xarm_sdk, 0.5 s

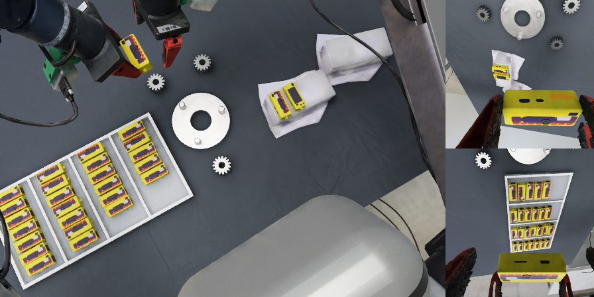R 506 -48 349, -11 33 -94, -99 7 14, 85. L 506 -7 342, -13 -38 -92, 99 -4 -13, 60. Camera 217 8 919, 15 -10 -98, -55 -84 0
right.set_servo_cartesian([505.8, -47.9, 349.2, 171.6, 18.8, -96.5])
right.set_gripper_position(832)
left.set_servo_cartesian([505.9, -6.7, 342.1, -172.1, 22.3, 90.5])
left.set_gripper_position(589)

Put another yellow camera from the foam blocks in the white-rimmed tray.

right.set_servo_cartesian([500.3, -111.1, 283.7, 173.2, 18.0, -97.5])
right.set_gripper_position(847)
left.set_servo_cartesian([506.1, -6.6, 342.3, -172.1, 22.3, 90.6])
left.set_gripper_position(461)
